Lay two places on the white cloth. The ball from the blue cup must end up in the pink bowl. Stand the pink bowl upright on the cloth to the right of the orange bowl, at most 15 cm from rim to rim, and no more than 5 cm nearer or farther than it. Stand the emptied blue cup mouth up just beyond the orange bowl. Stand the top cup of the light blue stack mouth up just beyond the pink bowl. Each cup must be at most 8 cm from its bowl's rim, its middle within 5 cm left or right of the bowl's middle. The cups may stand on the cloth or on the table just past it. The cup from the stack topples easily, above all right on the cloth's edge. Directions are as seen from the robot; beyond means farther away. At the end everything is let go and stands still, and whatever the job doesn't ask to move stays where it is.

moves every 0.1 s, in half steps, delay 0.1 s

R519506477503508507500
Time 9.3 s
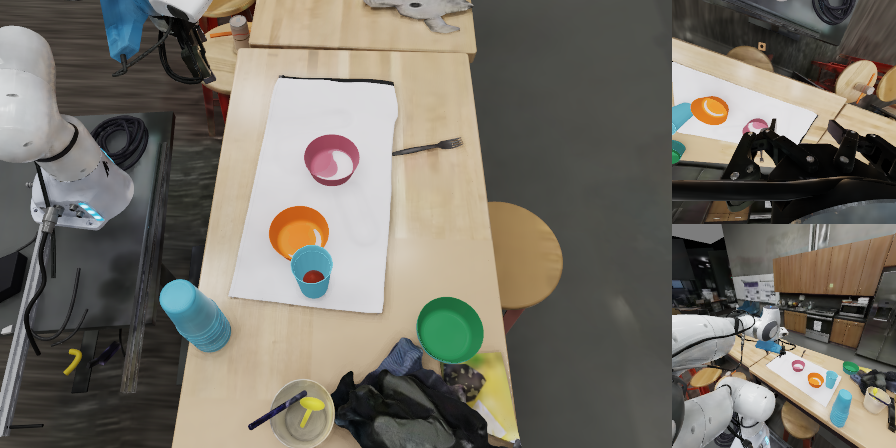C563 R443663417513598516471489595088e318591377

R537510455504516512500
R555514433505524518500
R555510439503520517500
R562510433502520518500
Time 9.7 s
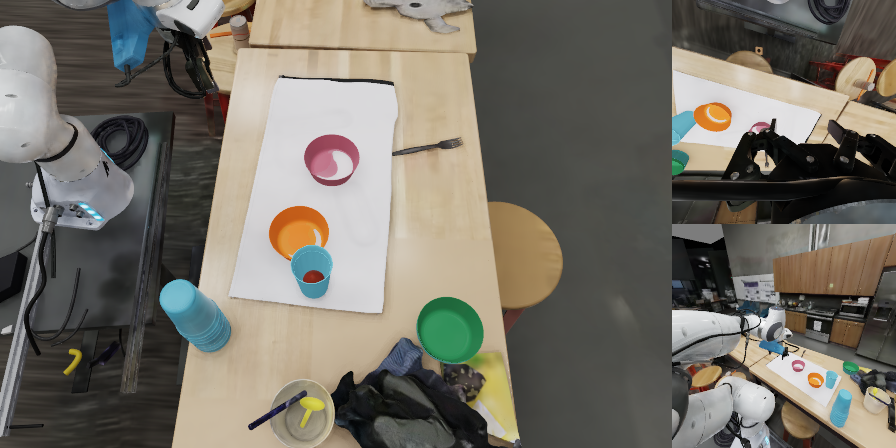C563 R446665412510598518479484596088e321588379

R567510430502522518500
R571510420502524521500
R559508434502518518500
R558510431501520520500
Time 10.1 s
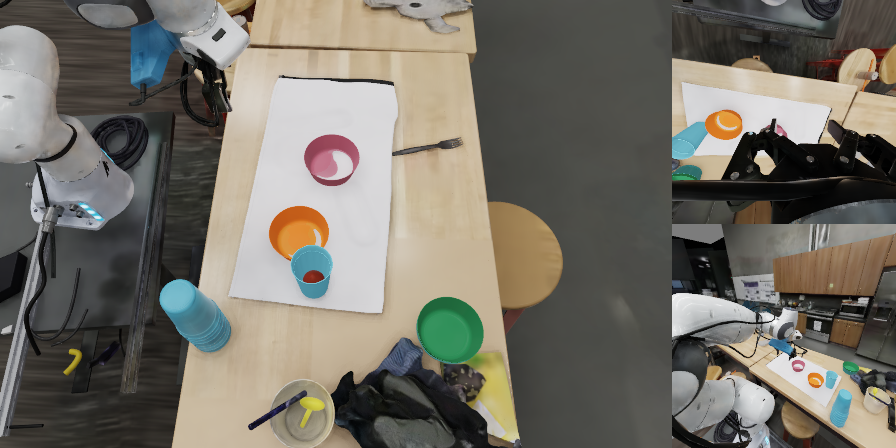C563 R453667403504598520492480598088e333581382

R558512428502520521500
R559512419503524524500
R544506438502518521500
R545508436504520522500
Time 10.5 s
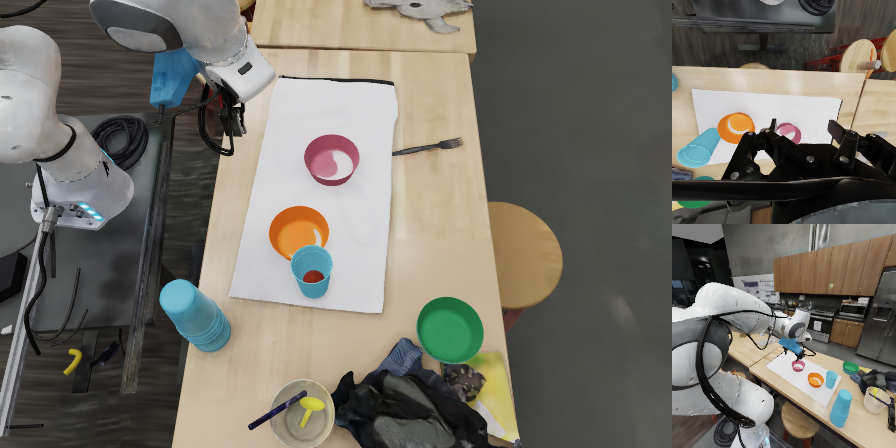C563 R461670393498597522504478597088e346576383

R548510436504522525500
R552510429506526526500
R557514423508530527500
R560516422509532529500
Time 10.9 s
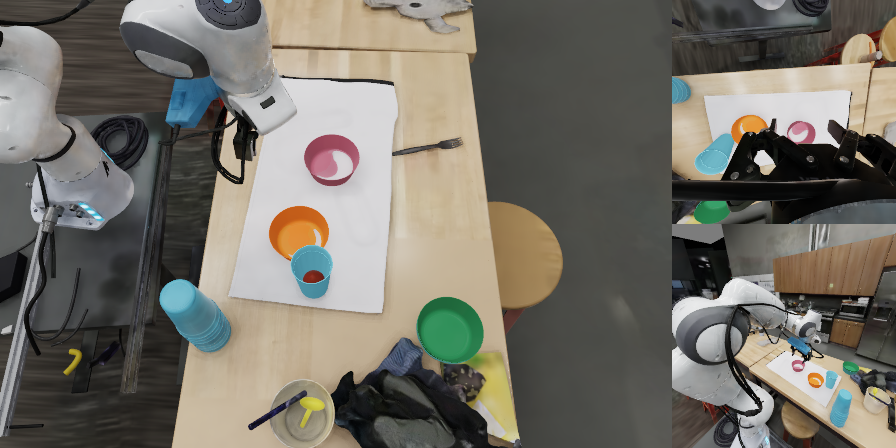C563 R467673383491597524516477596088e359573383

R558516428509530529500
R556516427509532529500
R557518426509532529500
R554516430508530527500
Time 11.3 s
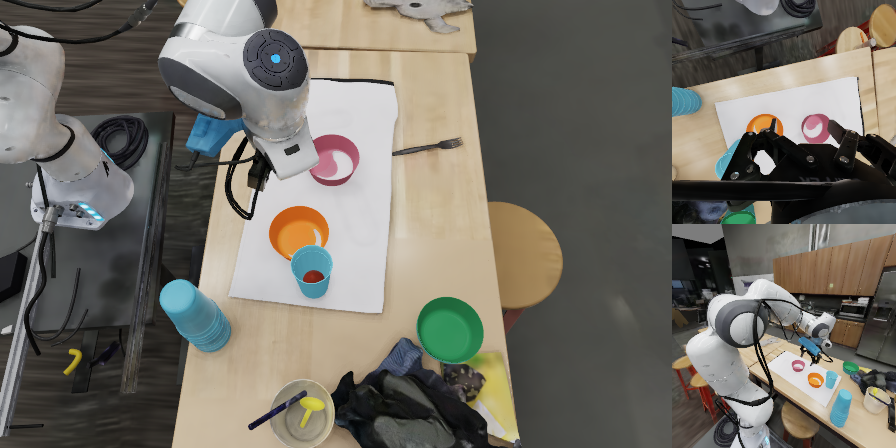C563 R474676372484594530533477591088e375573383

R554518428509532529500
R553518425511534530500
R550516433510530527500
R549518427509530529500
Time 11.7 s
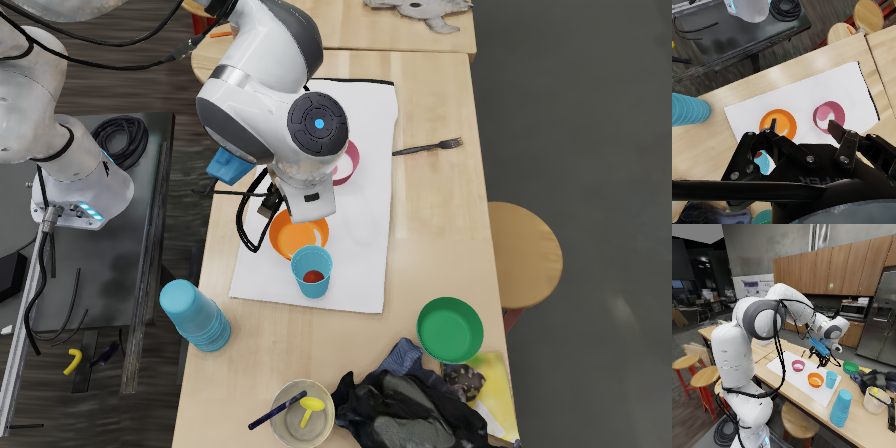C563 R480680361477590537550478584088e391576381

R550522425509532529500
R545518436509530526500
R544520431510532527500
R543522425509534529500
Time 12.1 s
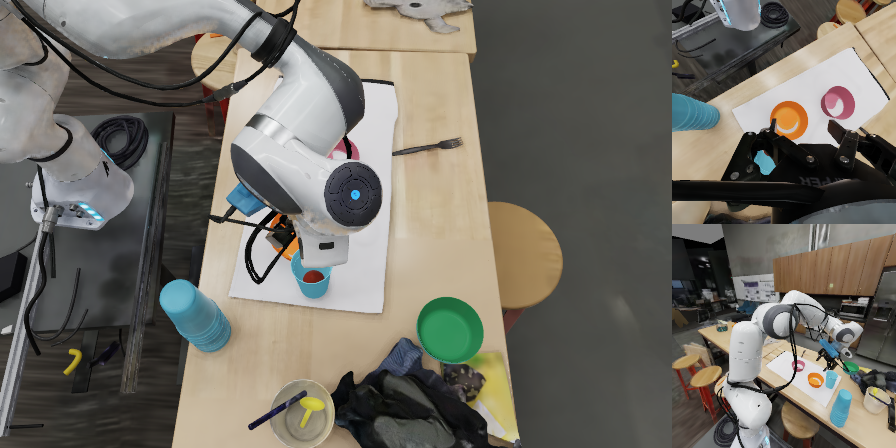C563 R485684351473586544564482575088e406583377

R538516436509528526500
R537520433509528526500
R537520438509528526500
R534518441508528523500
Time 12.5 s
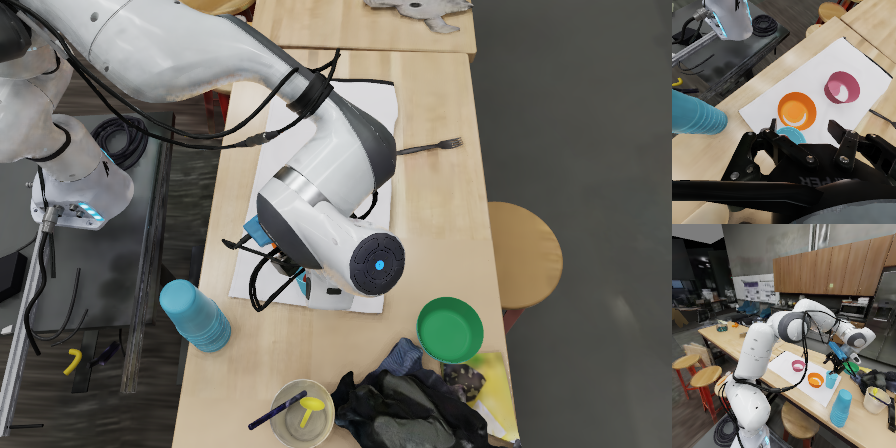C563 R488688341470580551576488564088e417591372

R528510456507520517500
R525508461506518516500
R522502469504516515500
R521500471505516513500
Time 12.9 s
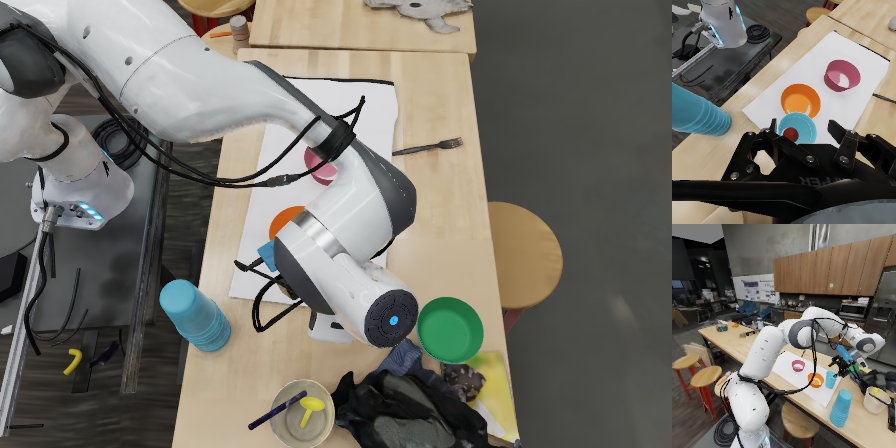C563 R491692334468576556583493556088e425600366

R518498474505514511500
R515498476505514511500
R513498478505512511500
R514498480506512509500
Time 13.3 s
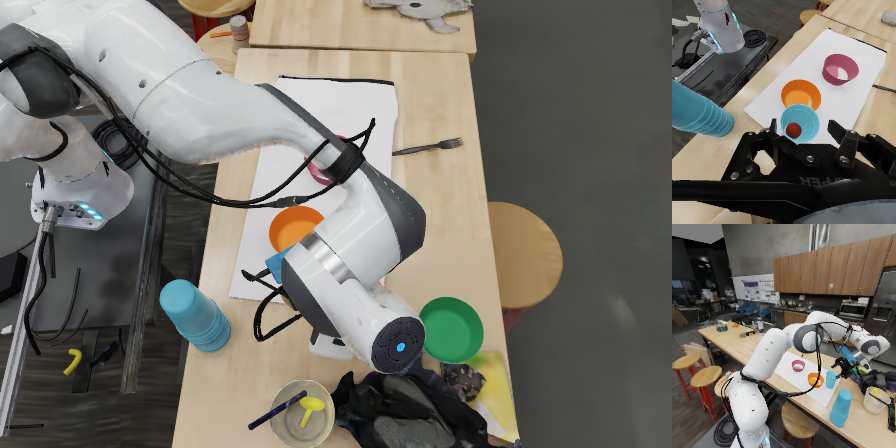C563 R492693330468574559586497551088e428605362

R514498480504512508500
R513498485504510508500
R511494491504508505500
R511490495504506505500
